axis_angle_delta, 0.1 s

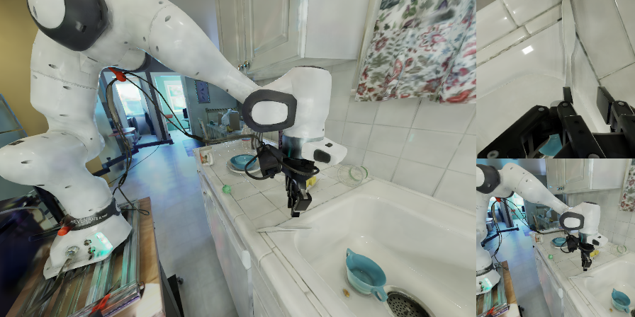R 508 -384 280, -2 0 -100, 56 83 -1, 31. Camera 214 -600 585, 46 80 -38, 85 -52 -7

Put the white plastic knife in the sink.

position: 0.9 -1.2 -0.7; rotation: 0.19 -0.86 -0.47 0.9; gripper: 3.2
